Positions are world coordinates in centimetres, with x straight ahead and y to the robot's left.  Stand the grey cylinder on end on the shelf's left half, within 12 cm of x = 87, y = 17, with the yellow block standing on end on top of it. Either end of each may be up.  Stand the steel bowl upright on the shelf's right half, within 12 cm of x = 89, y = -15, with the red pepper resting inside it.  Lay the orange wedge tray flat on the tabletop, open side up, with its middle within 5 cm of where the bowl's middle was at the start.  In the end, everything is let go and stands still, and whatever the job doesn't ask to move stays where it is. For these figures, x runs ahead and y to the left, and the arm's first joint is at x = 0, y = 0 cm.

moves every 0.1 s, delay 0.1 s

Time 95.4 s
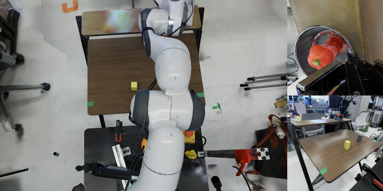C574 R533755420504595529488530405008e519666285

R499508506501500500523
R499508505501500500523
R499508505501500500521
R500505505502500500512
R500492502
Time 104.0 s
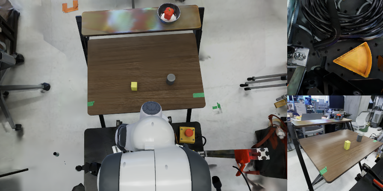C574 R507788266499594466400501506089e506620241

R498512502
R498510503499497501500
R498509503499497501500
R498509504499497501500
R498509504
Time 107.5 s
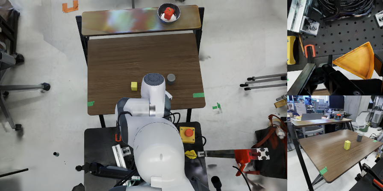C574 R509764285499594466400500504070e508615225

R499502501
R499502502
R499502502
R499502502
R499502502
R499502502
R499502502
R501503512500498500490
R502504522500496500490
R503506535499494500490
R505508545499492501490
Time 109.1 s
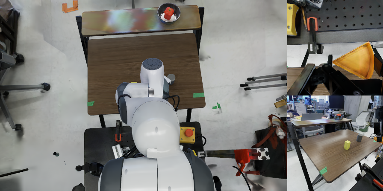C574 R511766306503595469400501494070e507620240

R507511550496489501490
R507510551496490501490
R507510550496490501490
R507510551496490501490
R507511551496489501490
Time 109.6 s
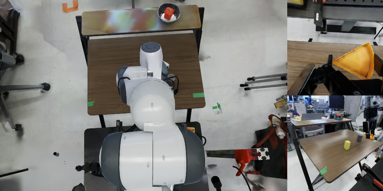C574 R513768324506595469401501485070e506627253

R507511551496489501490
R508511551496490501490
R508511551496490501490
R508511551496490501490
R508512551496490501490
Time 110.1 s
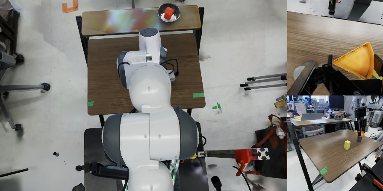C574 R515771341510595469403502475070e505636265

R507513551497490501490
R507518550497491502490
R506522548497492502490
R506528545496493502490
R506533543496494501490
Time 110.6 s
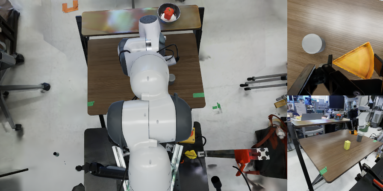C574 R517775358512595470405502468070e505647276

R505539539496495501490
R505543535497496501490
R503542527497497502490
R503539519497497502490
R501530512497497502490
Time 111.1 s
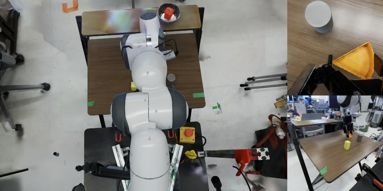C574 R519789368514594470406503466070e505662284

R500522507497497502490
R499515505498497502490
R499510504498497502490
R499507503498497502490
R499505502498497502490
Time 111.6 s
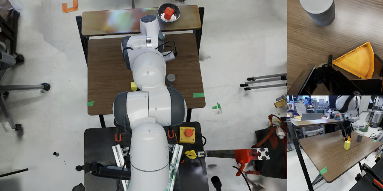C574 R519795369514594469406503466070e506668287

R499505501498497502516
R499504501498497502516
R499504501498498502516
R499504501498498502509
R500493501498498502500
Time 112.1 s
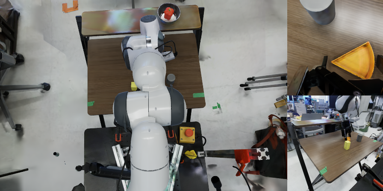C574 R519795370514594469406503466086e506669287

R500482500498498502500
R500462500
R499446499
R501439493503503502500
R504439487508508501500
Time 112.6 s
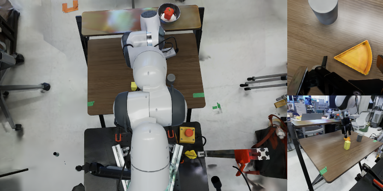C574 R520786372514594469406502465086e506665285

R508453478512513501500
R510468470515518501500
R510482464517521501500
R510490461518523501500
R509492460518524501500
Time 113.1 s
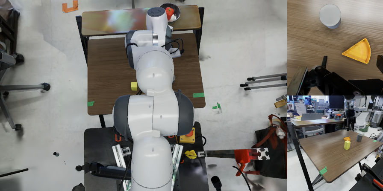C574 R525775370510598485402507481086e508649277

R509492461519524501500
R509491462519524500500
R509490462519524500500
R508490463519524500500
R508490464519524501500
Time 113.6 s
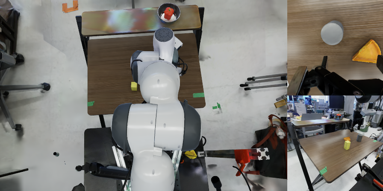C574 R530775363510599506401510509086e508638268

R507490465519522501500
R507491468517520501500
R506491471514518501500
R504491475512516501500
R503491478510514501500
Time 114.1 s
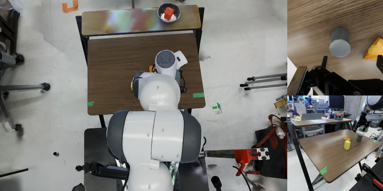C574 R534775356514596523405506531086e507633263

R503491480510513501500
R503492482509511502500
R503492483508511502500
R504492483507510501500
R503492485505508501500
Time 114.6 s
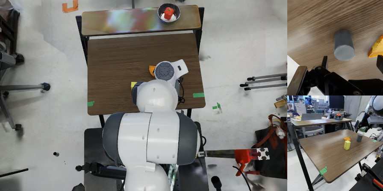C574 R535775353516594531409503541086e505633262

R501492487504506501500
R499492489503505501500
R500492491502504501500
R500492491502504501500
R500492491502504502500
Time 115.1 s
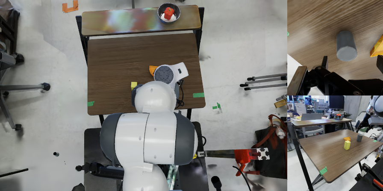C574 R536774352518593532410502543086e504632261

R500493491501503501500
R499494493
R499496496
R499499499
hold
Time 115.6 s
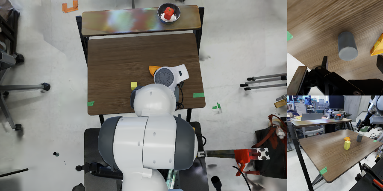C574 R535772350517593533411500546086e503631260

R501502501
R501502502
R501502502
R501502502
R501502502
R501502502
R501502502
R501502502
R503510505
R504519507
R506530511
R508538514
R508538516
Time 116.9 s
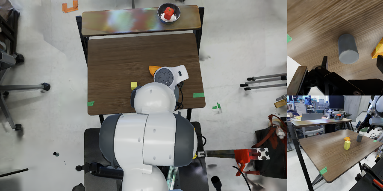C574 R536777350518593531411501546086e504633263

R508535516
R505527514
R503519513
R501512510
R500507509
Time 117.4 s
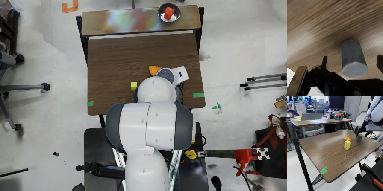C574 R538787353518593531411502546086e505640270

R500504507
R500503506
R500503505
R500503504
R500503504502500501460
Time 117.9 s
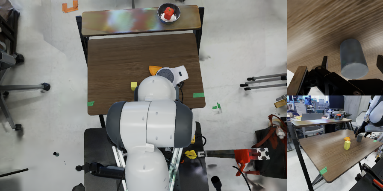C574 R538787354518593531411502546086e505642271

R499503504502500501460
R500503503502500501460
R500502502501500501460
R500501501501500500460
R500500501500500500460
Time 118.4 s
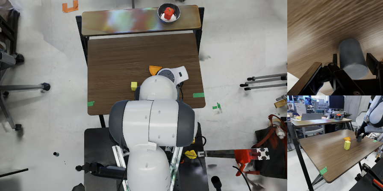C574 R538788355517593533411500546046e507642272

R499489501500499500460
R498478500500499500460
R491461507500497500460
R483445513499495500460
R471437521498492500490
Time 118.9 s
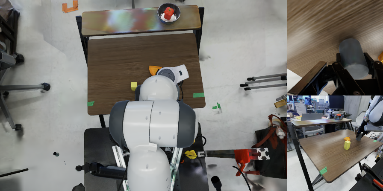C574 R537783359517592535411499546044e506640270

R462434527497489499490
R457436529497488499490
R458440530497487499490
R463446528497488498490
R468451526497489498490
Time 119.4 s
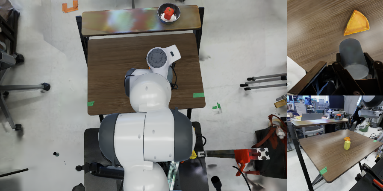C574 R522762373512592537406498535044e502633262

R471458523497489498490
R472464522497490498490
R472469521497490498490
R471472522497489498490
R470476524497489498490
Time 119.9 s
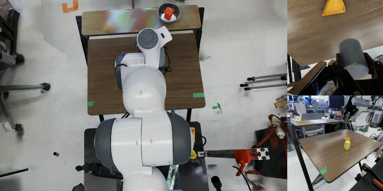C574 R511749384507592538403498524044e501632260

R470480526497489498490
R470486529498489498490
R470492532498489498490
R470498534498489498490
R469501535497488498490
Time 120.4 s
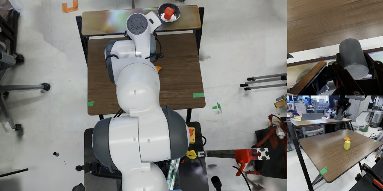C574 R498743394503592539401499512044e499634263

R469502537498488498490
R469502538498488499490
R469502538498489499490
R468502538498489499490
R468504538498489498490
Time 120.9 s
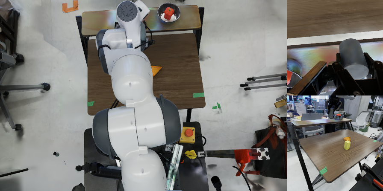C574 R486743406499592539400499499044e497643271

R467506538498489499490
R469509537498490499490
R473511534499491499490
R478511529499492499490
R482510524499494498490
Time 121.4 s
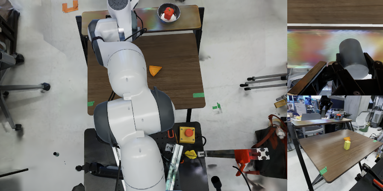C574 R475746417495592538401499489044e495654279

R485508520499495498490
R487505516499495498490
R488503513499495498490
R489502510498496498490
R492501507498497498490
